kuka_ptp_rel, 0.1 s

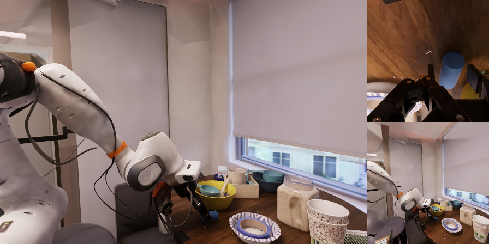R joints -10 -22 12 -163 -1 174 13, 480 1 31, 54 -4 -84, 15 99 4, 47. Camera 132 -539 392, 45 89 -6, 89 -45 -1

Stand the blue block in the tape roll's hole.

; hold
